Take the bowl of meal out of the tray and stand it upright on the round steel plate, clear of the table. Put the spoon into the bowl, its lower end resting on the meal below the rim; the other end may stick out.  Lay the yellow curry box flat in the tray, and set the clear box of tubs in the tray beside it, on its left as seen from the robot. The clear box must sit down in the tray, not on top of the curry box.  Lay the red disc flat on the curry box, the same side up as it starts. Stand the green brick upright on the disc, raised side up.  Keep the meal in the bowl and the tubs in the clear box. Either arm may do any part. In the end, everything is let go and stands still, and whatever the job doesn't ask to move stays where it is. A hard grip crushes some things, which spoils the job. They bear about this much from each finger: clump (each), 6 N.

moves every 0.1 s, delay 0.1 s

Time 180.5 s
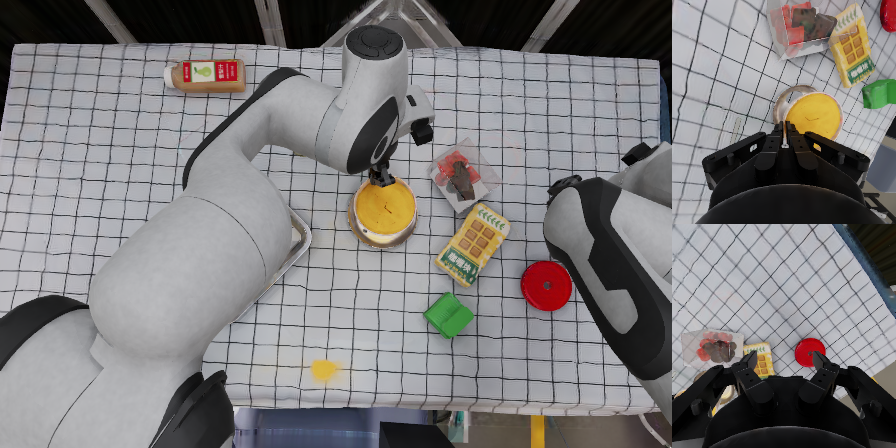C579 R599688282500600500568500427085e558562190 L518704307507597477533476409005e453594230

L502518506
L503515506
L504512507
L505509508501500499519
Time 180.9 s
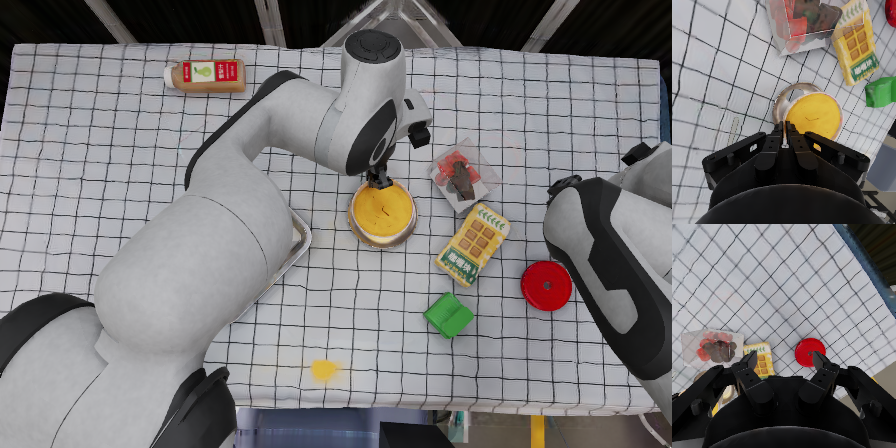C579 R599688282500600500568500427085e558562190 L517707307506597475532475409005e453595231

L505508508502500499519
L505507508502500499519
L505508508502500499509
L505508508
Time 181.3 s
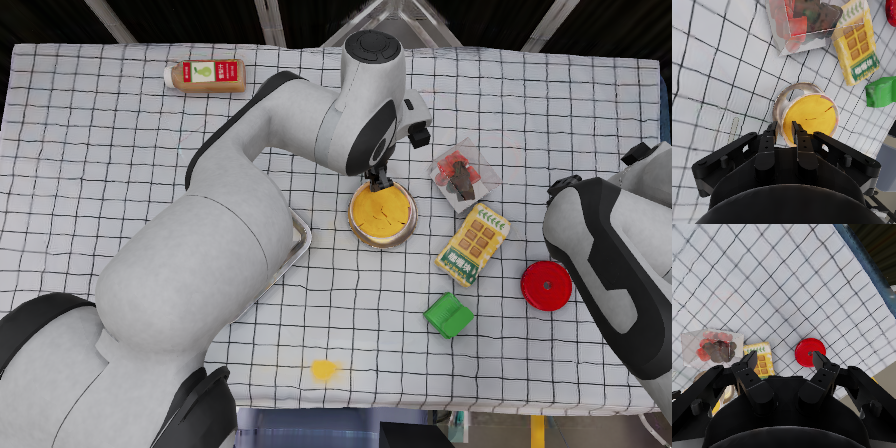C579 R599688282500600500568500427085e558562190 L517707307506597476532475409024e453595231

L504508507
L503508505
L502506503
L502503502
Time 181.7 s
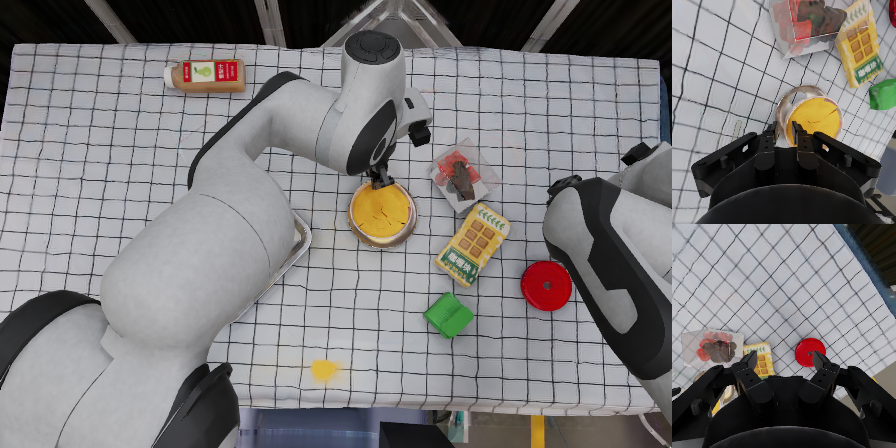C579 R599688282500600500568500427085e558562190 L518708308507597477532476409024e453597232

hold
hold
L499492498
L497486496
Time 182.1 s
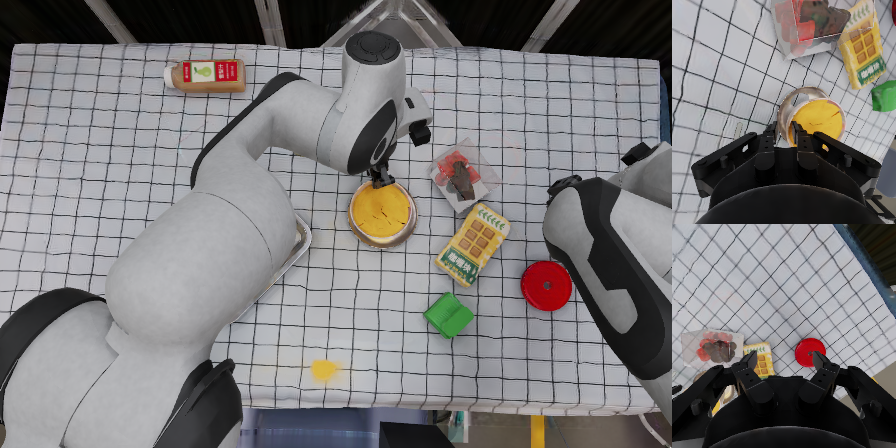C579 R599688282500600500568500427085e558562190 L519709309508597477532476408024e453598232

L493477499
L489468501501502501500
L481469508503506502500
L472473512505510503500
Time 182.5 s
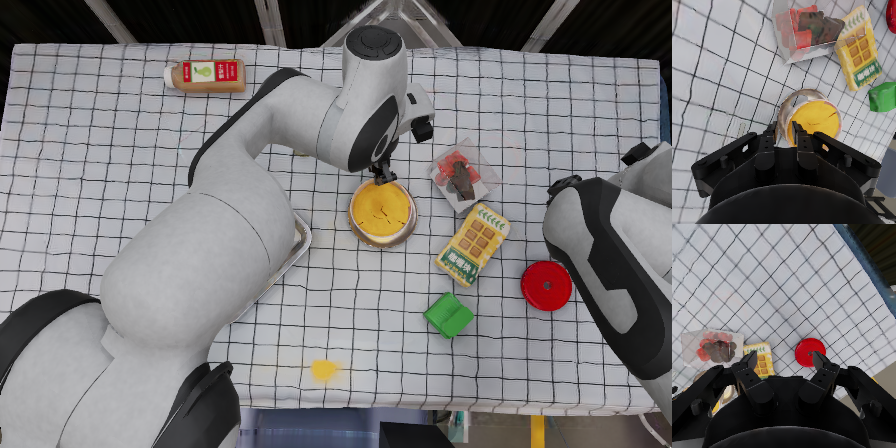C579 R599688282500600500568500427085e558562190 L519705310508597479531477408024e453597232

L464484516507512505500
L460493518508514505500
L458504519509514505500
L459512520509514504500
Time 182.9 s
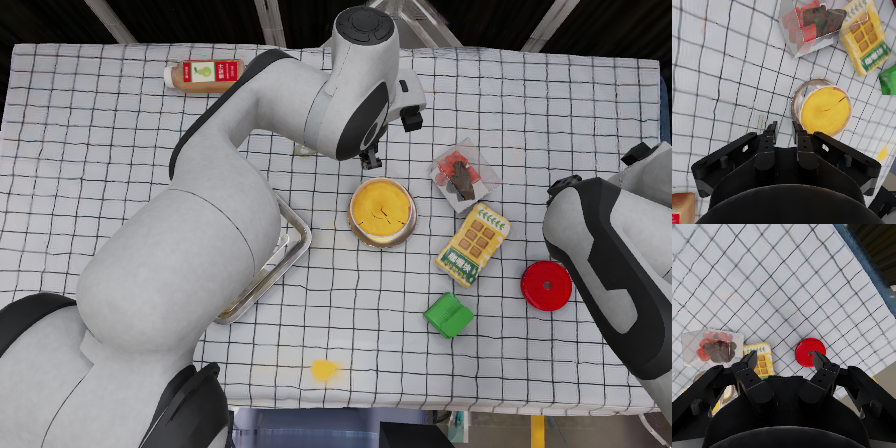C579 R599688282500600500568500427085e558562190 L511701319504599487518486403024e451595232

L459522520510514504500
L460530520510514503500
L467532515508512503500
L473531510506510502500
